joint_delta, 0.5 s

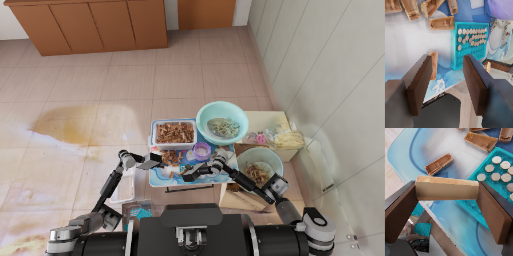R joints 143 -87 -144 -83 51 70 20, 452 34 74, 26 61 -75, 68 -67 -31, 47. L joints -109 -88 122 -105 -44 87 -47, 501 149 87, 8 -69 -72, 2 -72 69, 26. Camera -91 12 1357, 57 -3 -82, -4 -100 1

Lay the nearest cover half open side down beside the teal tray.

R528407519562411681661493 L437484597531610596417499
